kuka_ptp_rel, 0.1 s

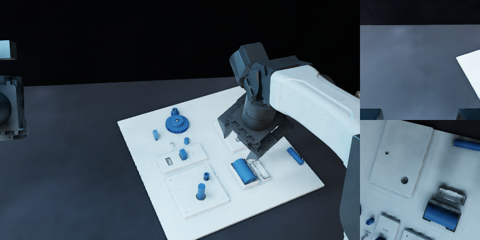R joints 11 95 78 -52 11 65, 358 -174 121, 37 -13 -92, -78 -58 -24, 63. L joints 0 73 73 -41 1 1, 341 244 228, 74 -3 -67, -3 -100 0, 23. Camera -119 3 709, 69 -8 -72, -10 -99 1

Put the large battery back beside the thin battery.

R: PTP_REL {A1 -1.58, A2 2.39, A3 2.84, A4 -2.90, A5 -1.56, A6 1.26}
R: GRIP(68.7)
L: GRIP(23.0)
